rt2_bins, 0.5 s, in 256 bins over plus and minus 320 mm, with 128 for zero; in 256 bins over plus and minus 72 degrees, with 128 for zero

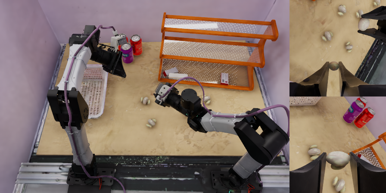R 346 20 161, 64 76 -13, 72 -52 47, 42. L 395 174 220, 14 -73 -67, -68 -56 48, 18. Camera -158 29 963, 51 5 -86, 3 -100 -4

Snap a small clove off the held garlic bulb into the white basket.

0 128 127 127 167 180 122 255 142 180 112 162 121 177 255
